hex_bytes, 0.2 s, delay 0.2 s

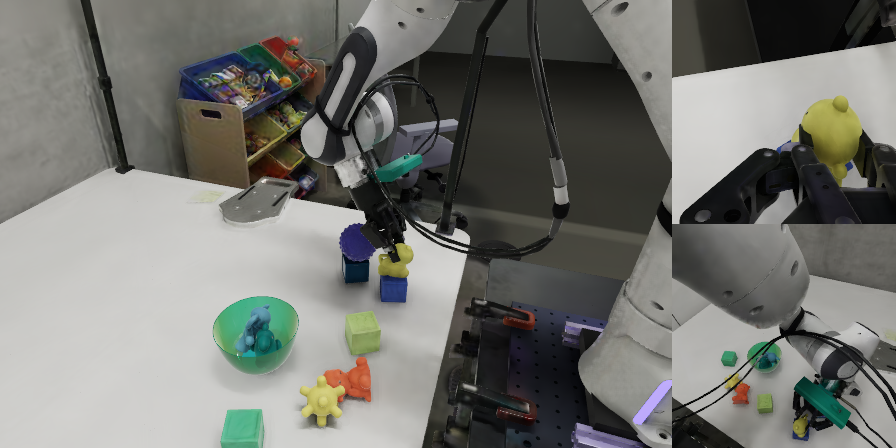R 130 544 777, 44 81 -39, -56 -10 -82, 32. Camera 657, 0 52 85, 100 0 0

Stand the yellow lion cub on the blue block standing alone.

8037FE8058008008002C9
